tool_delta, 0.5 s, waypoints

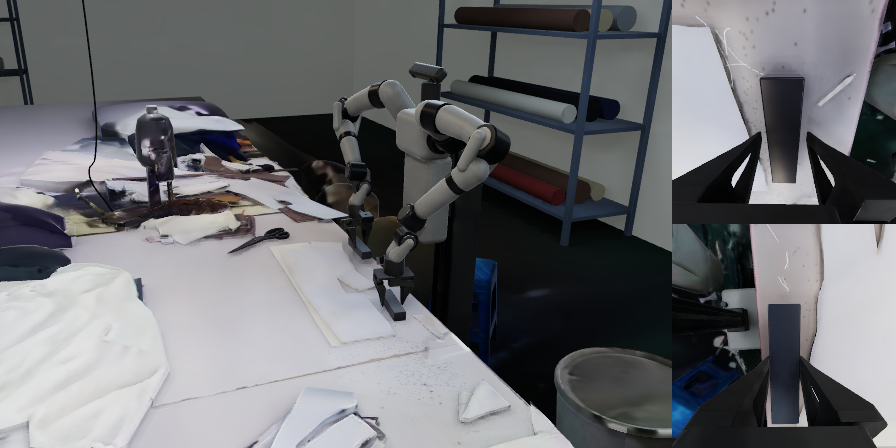R 81 775 1925, 11 94 -31, -95 1 -30, 34. L 158 799 1554, -2 100 0, 98 2 21, 55. Camera 822, 0 34 94, 100 0 0

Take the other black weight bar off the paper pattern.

R491499513499501501466 L500500500498500500501
